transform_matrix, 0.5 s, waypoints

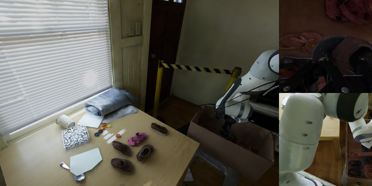R 457 -229 -1, -1 0 -100, 47 -88 0, 35. Camera 176 702 754, 73 -45 -52, -51 -86 3
matrix: 0.883 0.470 -0.012 0.457 0.470 -0.883 -0.003 -0.229 -0.012 -0.003 -1.000 -0.001; gripper: 0.035

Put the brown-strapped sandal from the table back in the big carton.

matrix: 0.891 0.454 0.000 0.466 0.454 -0.891 0.000 -0.234 0.000 0.000 -1.000 -0.022; gripper: 0.000
